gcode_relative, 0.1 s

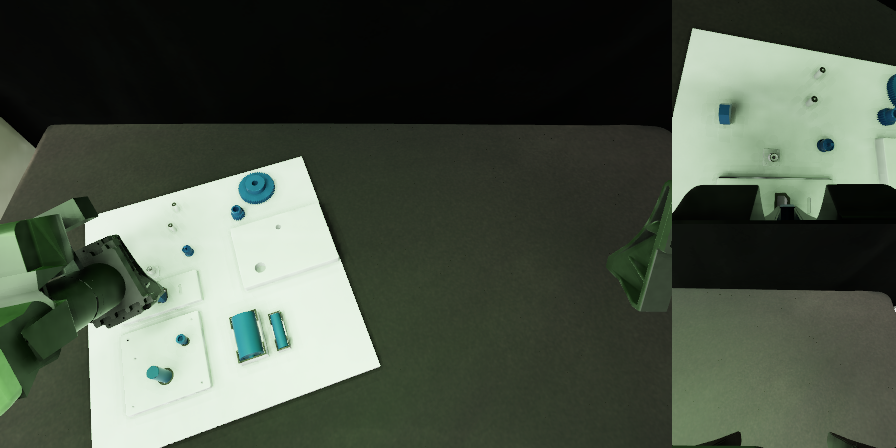R 336 -253 232, 73 -1 -68, -1 -100 1, 74. L 371 307 40, 60 4 -80, 36 -90 23, 9. Camera 201 32 567, 47 3 -88, 1 -100 -2

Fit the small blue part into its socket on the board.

T2 G91 G1 X0.8 Y0.3 Z0.6 A-0.1 B-0.3 C-0.1 S0.0
